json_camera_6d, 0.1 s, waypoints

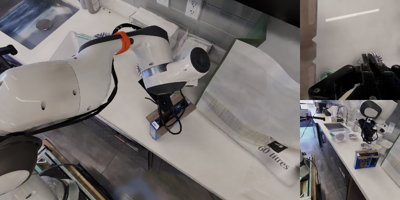R 15 -58 862, -34 13 93, -64 -76 -12, 6. Camera 949, 1 -45 -89
{"arm": {"position": [0.015, -0.058, 0.862], "rotation": [-0.692, 0.638, -0.339, -0.640, -0.759, -0.123], "gripper": 0.006}}

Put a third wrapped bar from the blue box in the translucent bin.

{"arm": {"position": [0.053, -0.042, 0.846], "rotation": [-0.764, 0.567, -0.309, -0.567, -0.818, -0.098], "gripper": 0.006}}
